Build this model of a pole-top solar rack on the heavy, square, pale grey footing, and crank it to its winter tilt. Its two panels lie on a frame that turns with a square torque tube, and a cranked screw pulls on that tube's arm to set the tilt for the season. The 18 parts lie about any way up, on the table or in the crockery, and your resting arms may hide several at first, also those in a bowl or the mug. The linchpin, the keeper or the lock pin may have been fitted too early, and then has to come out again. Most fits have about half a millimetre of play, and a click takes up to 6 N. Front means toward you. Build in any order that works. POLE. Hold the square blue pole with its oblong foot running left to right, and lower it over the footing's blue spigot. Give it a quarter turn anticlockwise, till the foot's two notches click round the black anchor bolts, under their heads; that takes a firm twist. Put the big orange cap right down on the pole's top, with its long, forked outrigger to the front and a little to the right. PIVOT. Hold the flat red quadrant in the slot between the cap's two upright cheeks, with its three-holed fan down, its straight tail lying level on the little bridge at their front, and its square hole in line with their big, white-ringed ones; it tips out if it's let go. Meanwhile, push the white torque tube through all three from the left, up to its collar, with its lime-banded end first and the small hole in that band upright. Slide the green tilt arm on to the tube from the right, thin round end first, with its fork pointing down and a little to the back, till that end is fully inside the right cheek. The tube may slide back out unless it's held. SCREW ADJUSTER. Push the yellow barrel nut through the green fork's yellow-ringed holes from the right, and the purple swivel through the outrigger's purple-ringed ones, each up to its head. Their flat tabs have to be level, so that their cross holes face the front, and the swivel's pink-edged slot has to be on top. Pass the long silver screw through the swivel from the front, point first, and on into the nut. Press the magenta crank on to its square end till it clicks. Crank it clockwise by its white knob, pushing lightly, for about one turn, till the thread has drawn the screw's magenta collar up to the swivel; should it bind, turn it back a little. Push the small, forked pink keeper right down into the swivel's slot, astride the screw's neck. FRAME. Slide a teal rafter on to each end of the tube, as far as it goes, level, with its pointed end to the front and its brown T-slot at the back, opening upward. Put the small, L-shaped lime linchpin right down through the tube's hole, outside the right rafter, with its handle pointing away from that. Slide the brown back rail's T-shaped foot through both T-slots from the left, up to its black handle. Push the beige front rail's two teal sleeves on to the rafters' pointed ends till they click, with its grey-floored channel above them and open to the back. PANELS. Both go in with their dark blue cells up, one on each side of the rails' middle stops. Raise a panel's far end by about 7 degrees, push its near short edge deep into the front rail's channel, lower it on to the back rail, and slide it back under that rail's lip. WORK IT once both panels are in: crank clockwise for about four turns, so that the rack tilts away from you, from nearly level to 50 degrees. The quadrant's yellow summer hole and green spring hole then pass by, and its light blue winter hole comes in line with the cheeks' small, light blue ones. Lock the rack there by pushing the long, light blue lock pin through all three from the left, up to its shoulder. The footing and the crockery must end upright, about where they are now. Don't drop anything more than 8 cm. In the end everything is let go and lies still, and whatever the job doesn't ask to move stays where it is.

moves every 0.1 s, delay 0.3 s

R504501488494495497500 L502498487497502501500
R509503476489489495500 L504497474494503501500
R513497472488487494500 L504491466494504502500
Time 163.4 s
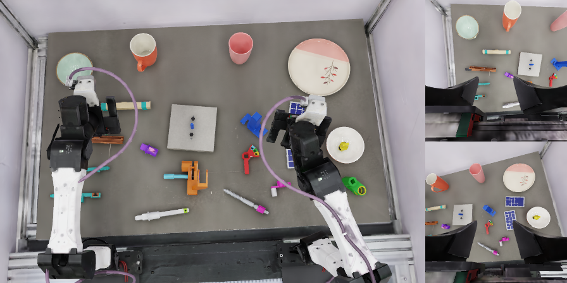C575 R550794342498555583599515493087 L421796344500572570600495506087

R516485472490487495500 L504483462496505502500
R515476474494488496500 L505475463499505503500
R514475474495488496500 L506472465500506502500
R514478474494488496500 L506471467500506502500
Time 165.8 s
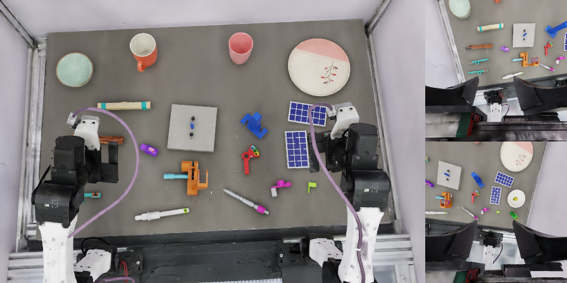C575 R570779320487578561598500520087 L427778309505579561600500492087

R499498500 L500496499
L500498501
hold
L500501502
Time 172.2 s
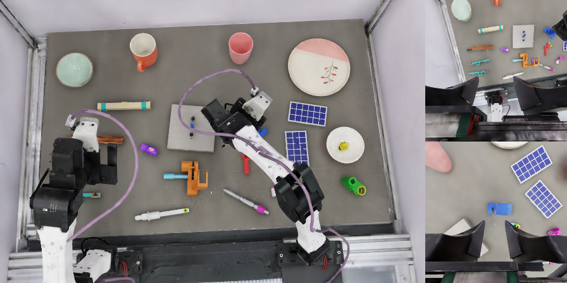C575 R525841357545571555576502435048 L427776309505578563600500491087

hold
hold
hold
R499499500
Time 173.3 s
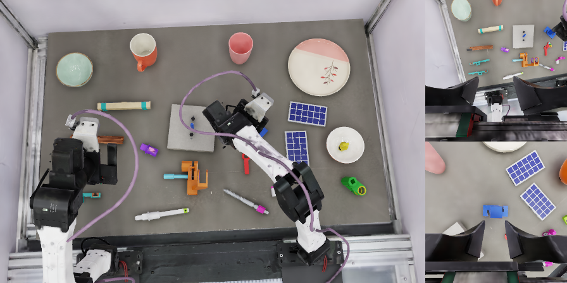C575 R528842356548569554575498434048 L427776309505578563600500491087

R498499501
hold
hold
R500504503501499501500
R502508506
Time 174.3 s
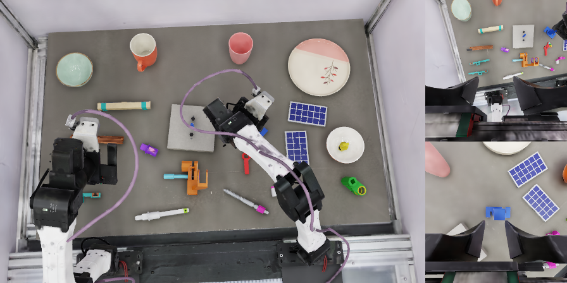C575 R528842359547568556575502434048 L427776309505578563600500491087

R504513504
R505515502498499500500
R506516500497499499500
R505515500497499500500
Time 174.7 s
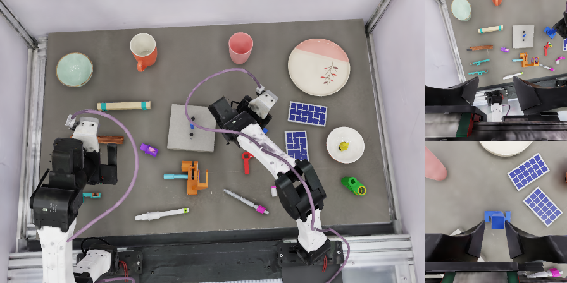C575 R530844361547568556575503434048 L427776309505578563600500491087

R504513499497499500500
R502511498
R501510497
R501510497497498500500
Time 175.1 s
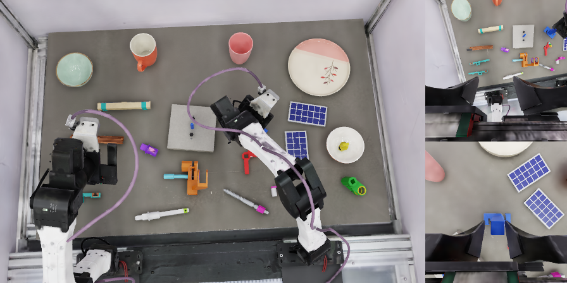C575 R532846362548568556574502433048 L427776309505578563600500491087

R501510497
R501509497
R501507498
R500503499
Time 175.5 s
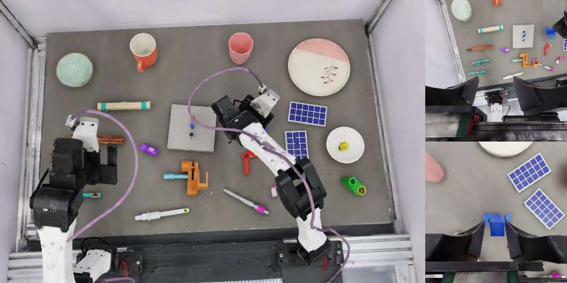C575 R532847362548568555575502434048 L427776309505578563600500491087

hold
hold
hold
R500499500501501500460
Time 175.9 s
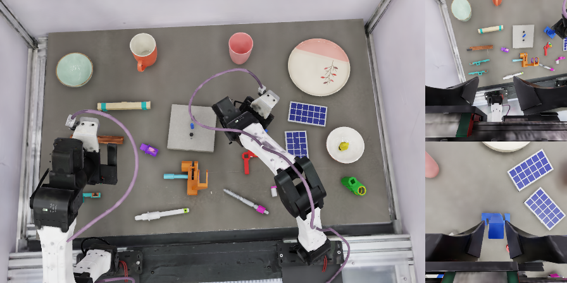C575 R532849361547569554576500435048 L427776309505578563600500491087

R500499500501501500460
R500499500501501500464
R501499500500500500477
R501499500500500500477
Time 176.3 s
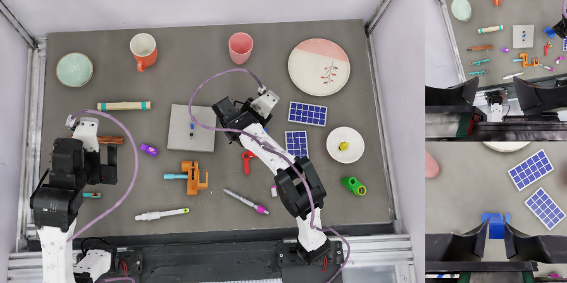C575 R532849361547569555576500435024 L427776309505578563600500491087

R500499499500500500477
R500499500
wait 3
R499485495497498498490
R497470491495495497490
R484463495495490498490
R470459503497486500490
R459459509500483502490
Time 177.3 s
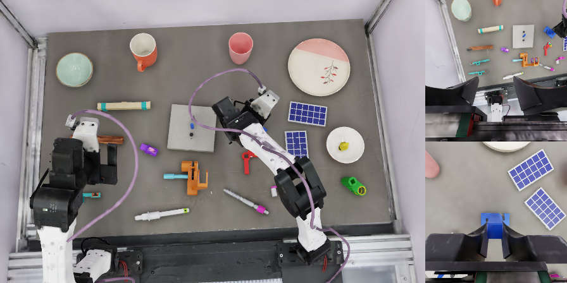C575 R533849361548570554576499435024 L427776309505578563600500491087

R452467507500481501490
R450476504499480500490
R452484503498481499490
R451486501498481499490
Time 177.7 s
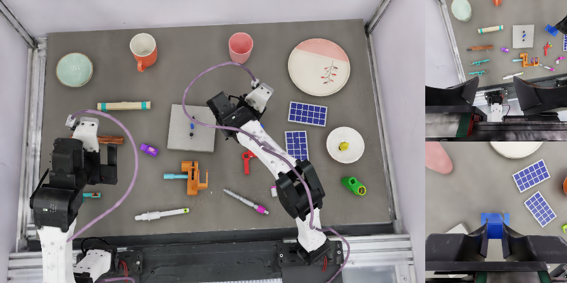C575 R524838362540571558583498444024 L427776309505578563600500491087

R450484500498480499490
R453482500499481499490
R452480498500481500490
R451481496500481500490
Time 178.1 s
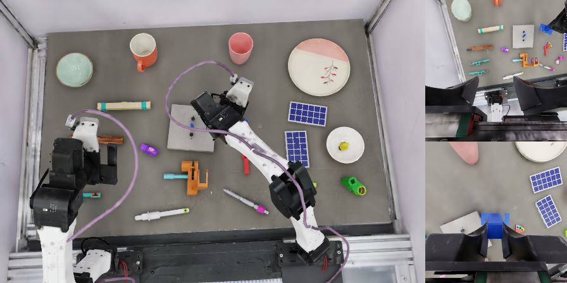C575 R511835363531572563591497459024 L427776309505578563600500491087

R454482495500482500490
R452481494502482501490
R453482494503483501490
R455481495503484502490
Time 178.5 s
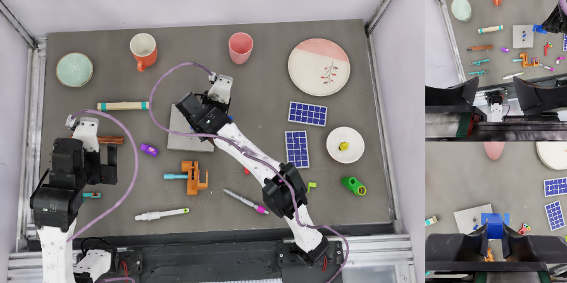C575 R498831362520572567597497475024 L427776309505578563600500491087

R465484498503488502490
R470490499503490503490
R475495499504492503490
R473497501504493505490
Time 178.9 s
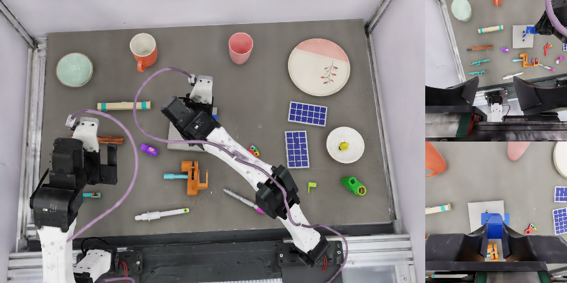C575 R486828360510571570599497489024 L427776309505578563600500491087

R473497501505494505490
R479502499503495504490
R485506499502496502490
R490508499501497501490
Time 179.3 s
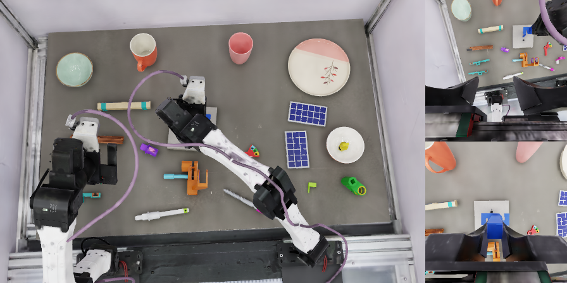C575 R483828360507570571600498493024 L427776309505578563600500491087

R491506499
R491505499501498502490
R491504499
R490499500502498503490
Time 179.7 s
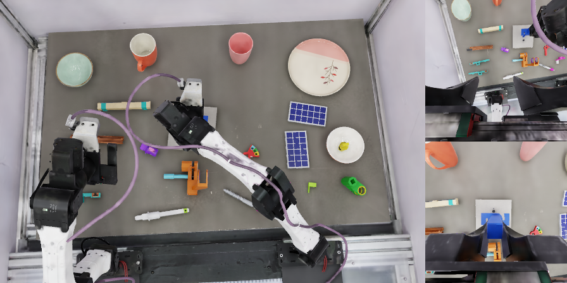C575 R482831359506570571600498494024 L427776309505578563600500491087

R490497501502498503490
R490495501502498503490
R489494501502498504490
R489494501502498503490
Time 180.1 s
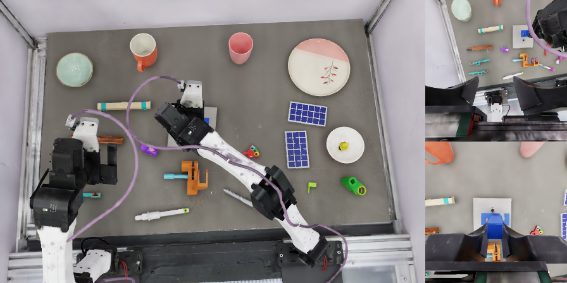C575 R483834358507571570600496494024 L427776309505578563600500491087

R489494501502498503490
R490494501502499503490
R491494501502499503490
R493494501502499502490
R495495502
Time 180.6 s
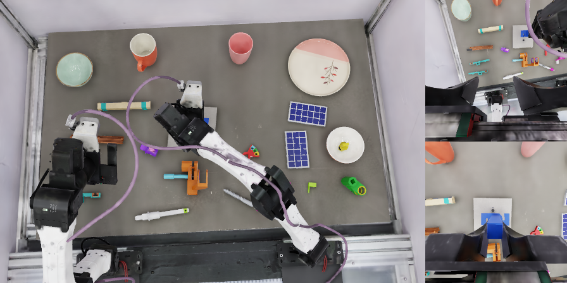C575 R482834358506571571600497495024 L427776309505578563600500491087

R498495502
R499496502
R500499501
hold
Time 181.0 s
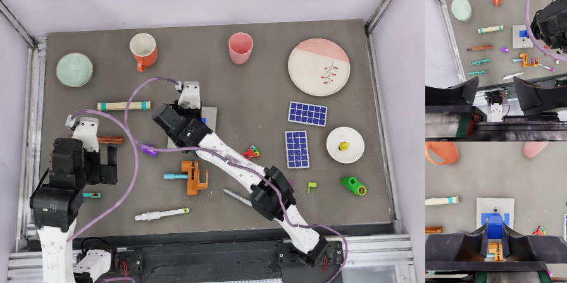C575 R480833358504570571600499496024 L427776309505578563600500491087

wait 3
R501502501500501501490
R501502501
R502504502
R504506502500502501490
R506509501
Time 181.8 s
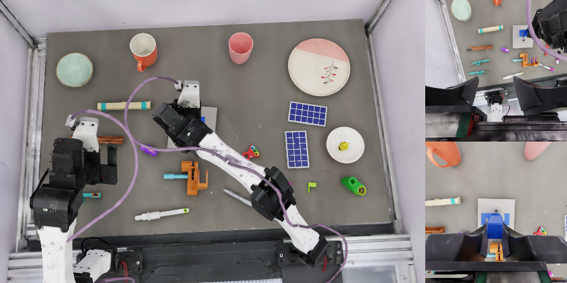C575 R479832358503569572600500496024 L427776309505578563600500491087

R508512500
R508510499
R507504500
R505499501
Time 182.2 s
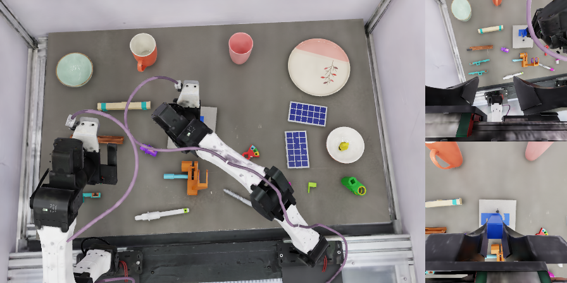C575 R479834359503569572600500496024 L427776309505578563600500491087

R505498501
R506499500
R506499500
R506499499
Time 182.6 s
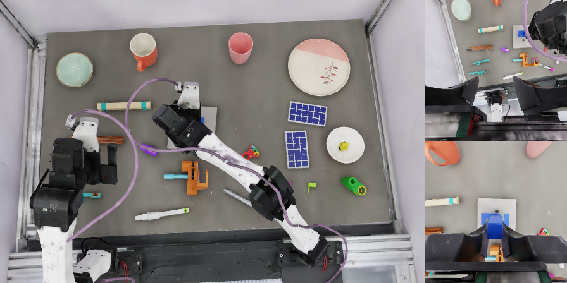C575 R479835359503569572600500496024 L427776309505578563600500491087

R503496499
R503496499
R503496499
R503496499
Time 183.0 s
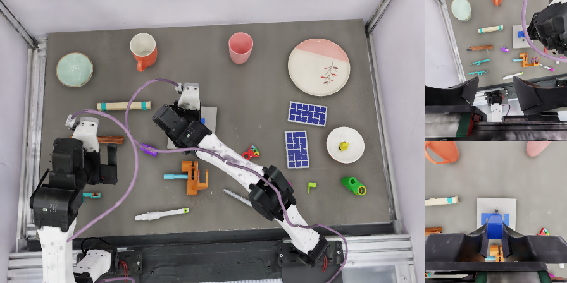C575 R480836358503569572600499496024 L427776309505578563600500491087

R502496500
R501495500
R501495500
R501496500
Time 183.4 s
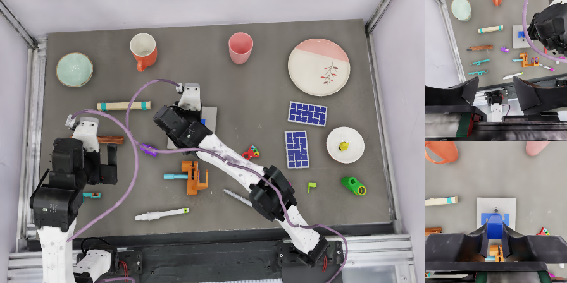C575 R480836358504569572600500495024 L427776309505578563600500491087

R500496500
hold
hold
hold
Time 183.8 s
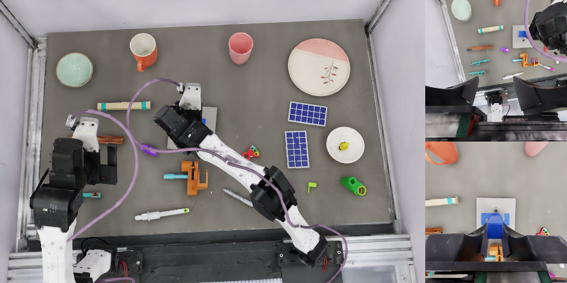C575 R480835358504569572600500495024 L427776309505578563600500491087

R499499501
R500499502
R500498502
R500498502
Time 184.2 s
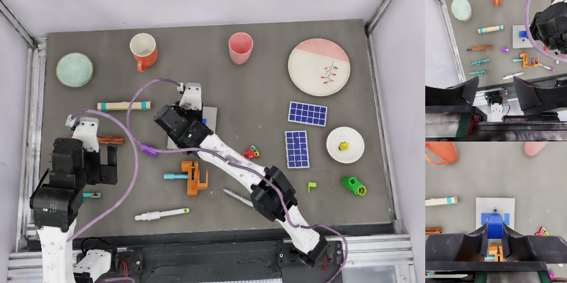C575 R481835358504570572600500495024 L427776309505578563600500491087

R499499501
R498499500
R498499500
R498499500
R498499500
R498499500
R498499500
R499499500
R499499501
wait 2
R498500501
R498502501501500501490
R499503501
R499505501
R502509499
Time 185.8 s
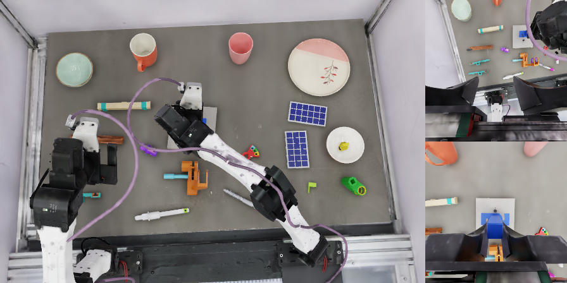C575 R481835358504569572600500495024 L427776309505578563600500491087

R503513498
R504513497
R503510498
R502508498
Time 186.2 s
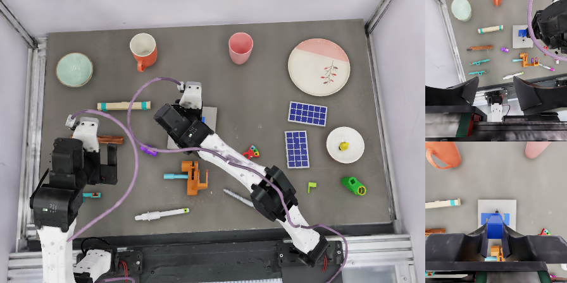C575 R480835359502568573600502495024 L427776309505578563600500491087

R503508498
R503508498
R503508498
R503507498498500498490
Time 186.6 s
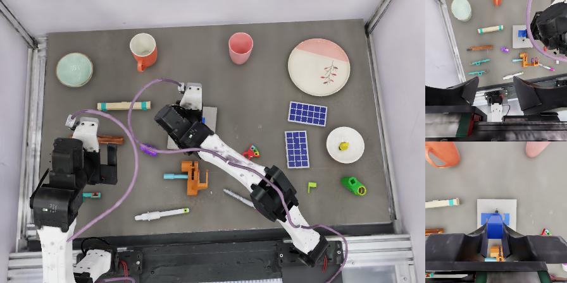C575 R480836359502568573600503495024 L427776309505578563600500491087

R502507498498500498490
R502507498498500498490
R502507498498500498490
R502507498498500498490
R502507498498500498490
R502507498498500498490
R502506498
R502506498
R502506498
R502506498
R502506498
R502506498
R502505498
R502505498
R502505498
R501505499
R501504499
R500504499
R501504499
R501504499
R500504499
R500504499
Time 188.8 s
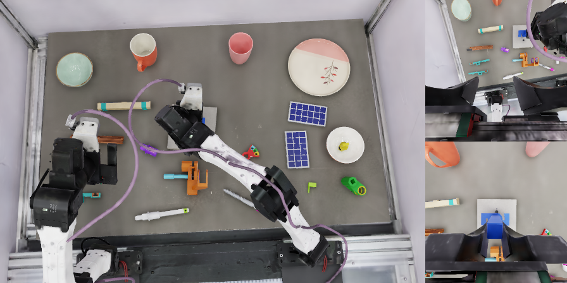C575 R480836359502568573600503495024 L427776309505578563600500491087

R501504499
R501504499
R501504499
R501500499
R501497499
R500493500
R499489501500500501490
R500489501
R500489500
R500489501
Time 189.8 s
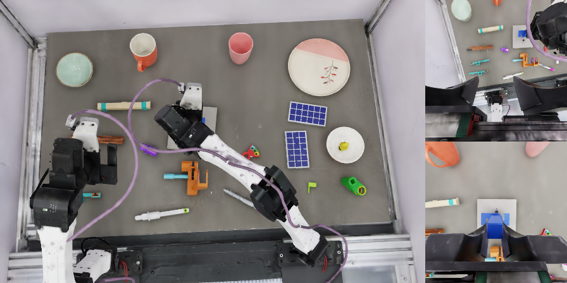C575 R480836359503569573600502495024 L427776309505578563600500491087

R500489501
R500489501
R500489501
R500489501
R499489502
R497487504503500503490
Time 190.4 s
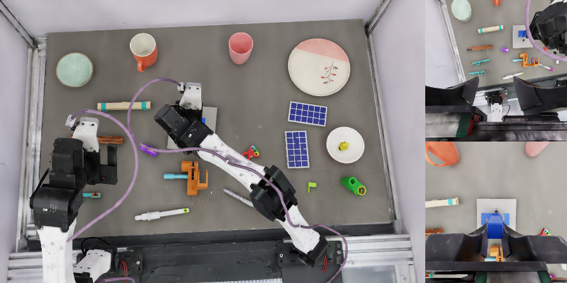C575 R480836358503570572600501495024 L427776309505578563600500491087

R497487504503500503490
R497487504503500502490
R497488504503500502490
R497488504503500502490
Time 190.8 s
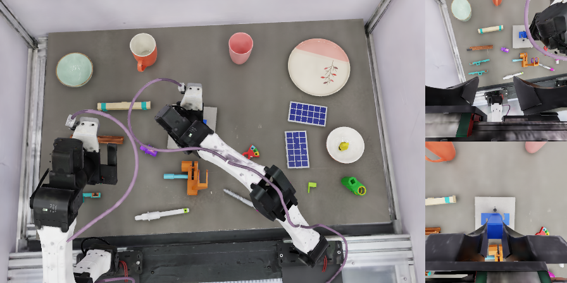C575 R481837358504571570600500495024 L427776309505578563600500491087

R497489504503500502490
R497490504503500502490
R497490504503500502490
R496492501503500502490
R497494499502500501490
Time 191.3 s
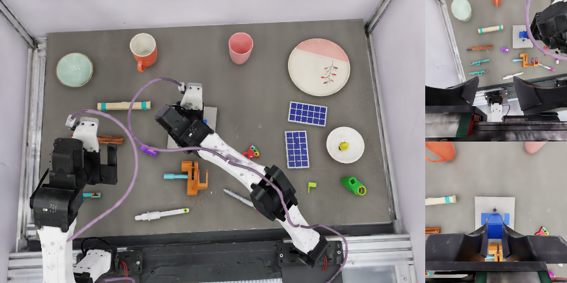C575 R481836358504571570600500495024 L427776309505578563600500491087

R497497498
R499499499502500500490
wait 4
R499497501
R498496501503501500490
R498496501
R498496501
R497497500
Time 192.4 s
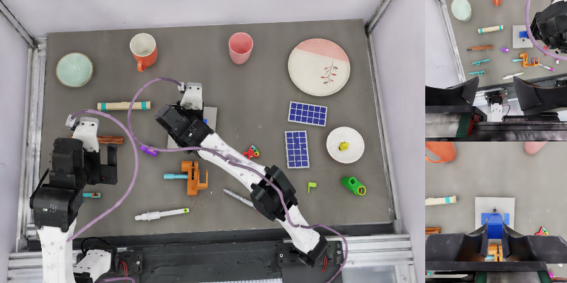C575 R481836358504571571600499495024 L427776309505578563600500491087

R496497500
R497497499
R497498499
R498498500
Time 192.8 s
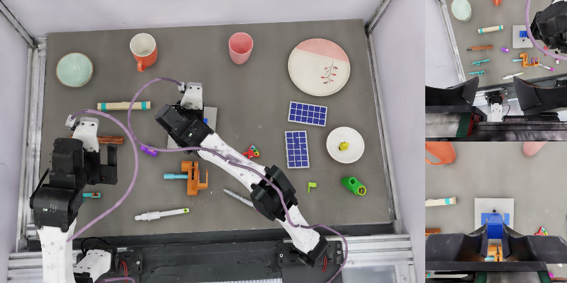C575 R481835358505570572600499494024 L427776309505578563600500491087

hold
hold
hold
hold
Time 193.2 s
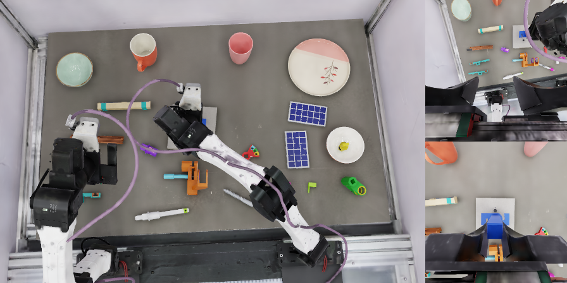C575 R481835358504569572600499495024 L427776309505578563600500491087

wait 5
R500500501
R499501501
R499503501500500501490
R500504501
R501507500
R502511499
R504512498
R504511498
R504509498
R503508498
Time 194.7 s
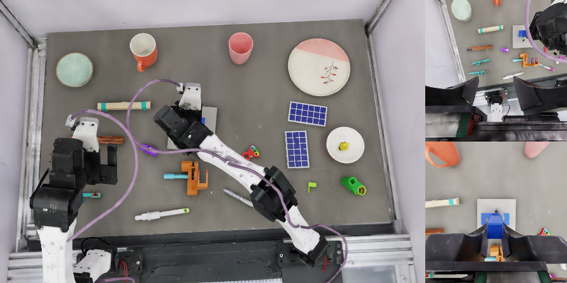C575 R480836358503568573600501495024 L427776309505578563600500491087

R504508497
R504508497
R504508497
R504508498
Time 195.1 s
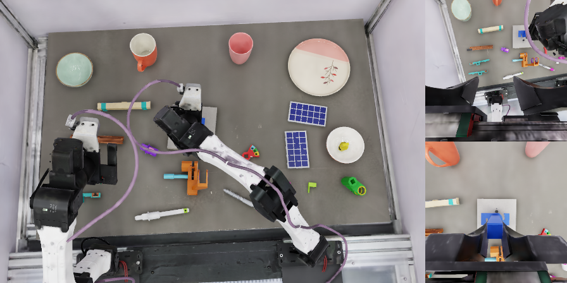C575 R480836358503568573600501495024 L427776309505578563600500491087

R503508498498500498490
R502508498497500498490
R502507497497500498490
R502507498497500498490
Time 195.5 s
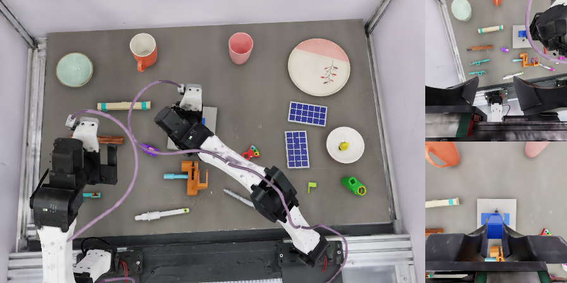C575 R480836358503568574600502495024 L427776309505578563600500491087

R502507497498500498490
R501507497
R501507497498500498490
R502506498
R502506498
R502506498
R500505499
R498502501
R498502501
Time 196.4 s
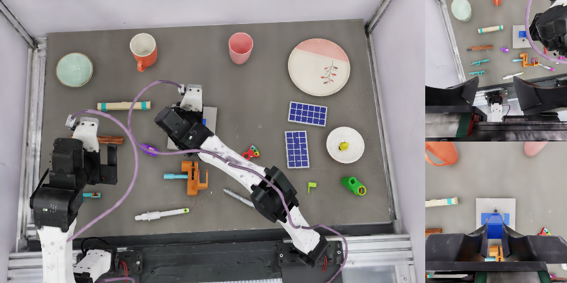C575 R481837357504569572600500494024 L427776309505578563600500491087

R498502501
R499500501
hold
hold
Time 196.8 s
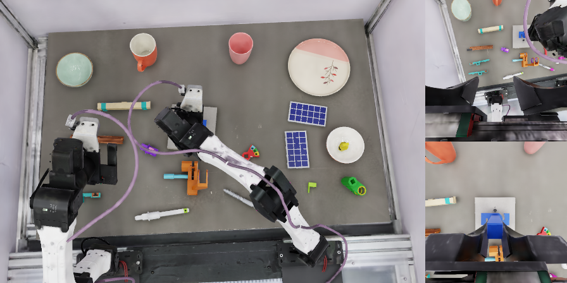C575 R481837358504569572600500494024 L427776309505578563600500491087

hold
R499501502
R498503503501499501490
R498506502
R498508501500499501490
R498507500
R498506500
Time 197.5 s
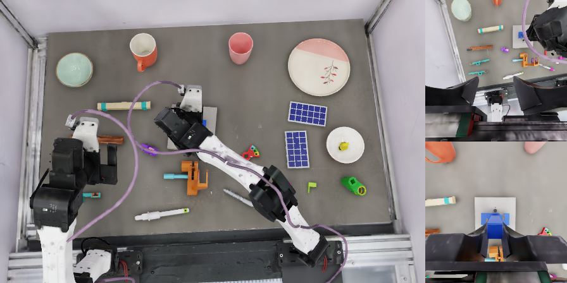C575 R481838358504569572600500494024 L427776309505578563600500491087

R498505500
R498505500
R498505500
R498503500
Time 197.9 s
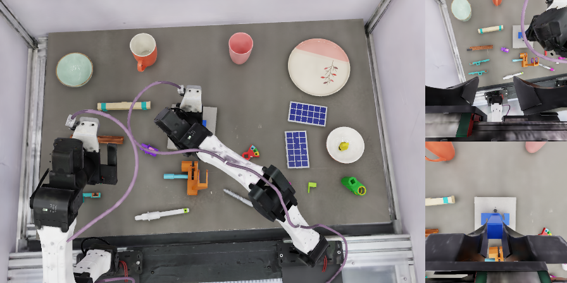C575 R481839358504569572600500494024 L427776309505578563600500491087

hold
hold
R499497501
R499497501
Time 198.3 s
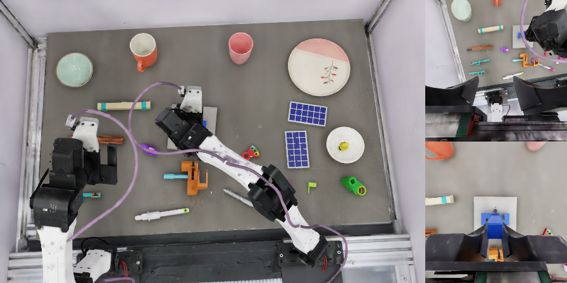C575 R481841358504569572600500494024 L427776309505578563600500491087

R499497501
R499497501
R499497501
R499497501
R499497501
R499497500
R499501500
R499505500500500500490
R501508501
R502509503
R502510503
R502510502499501499490
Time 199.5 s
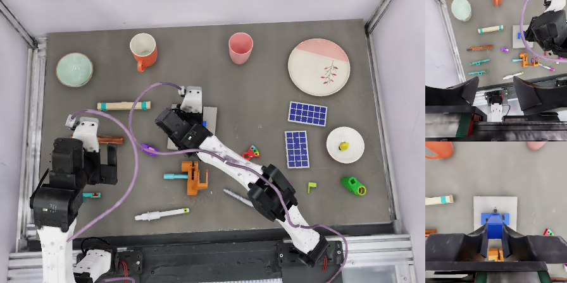C575 R481841358504570572600500495024 L427776309505578563600500491087

R501511500
R502513499
R502512499
R501512500
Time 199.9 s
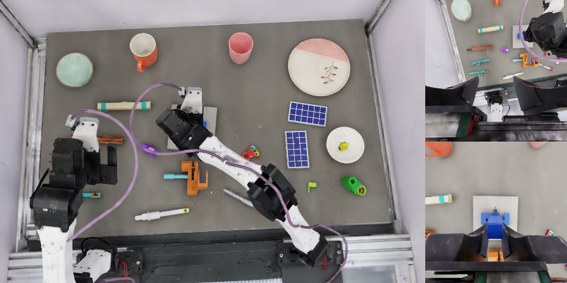C575 R481843358503570572600500495024 L427776309505578563600500491087

R501509500
R501508500
R501508499
R501508500
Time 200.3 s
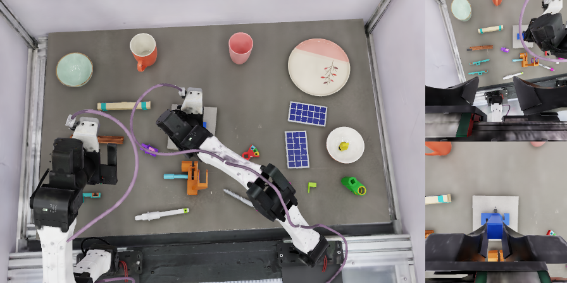C575 R481844358503570572600501495024 L427776309505578563600500491087

R501508500
R502506500
R502504499
R502504499
R502504499
R501504499
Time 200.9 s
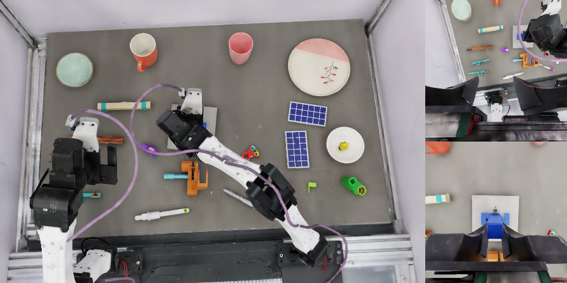C575 R481845358504570572600500495024 L427776309505578563600500491087

R501504499
R501504499
R502504500
R502504500
R502504500
R501504499
R496501502501493500490
R493499503502486501490
R491498503502485502490
R491499503501480501490
R492499503500477501490
R492500502500473501490
R491500501500471501490
R492500501499471500490
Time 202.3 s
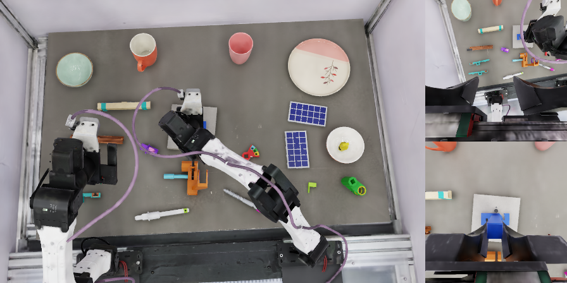C575 R480845358496569573600500506024 L427776309505578563600500491087

R492500500499471500490
R493500500500472500490
R494500499500472500490
R494501499500473500490
